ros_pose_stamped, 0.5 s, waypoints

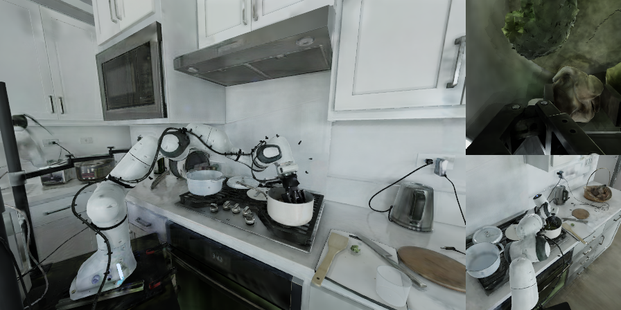R 665 -403 94, -8 -45 -89, 99 8 -12, 47. Camera 61 -819 459, 54 83 -16, 84 -55 -1
pose: {position: {x: 0.6653, y: -0.4031, z: 0.0942}, orientation: {x: 0.649, y: 0.723, z: -0.200, w: 0.127}}
gripper: {position: 0.0473}

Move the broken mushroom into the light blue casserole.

pose: {position: {x: 0.6652, y: -0.4001, z: 0.0907}, orientation: {x: 0.648, y: 0.727, z: -0.187, w: 0.126}}
gripper: {position: 0.0474}
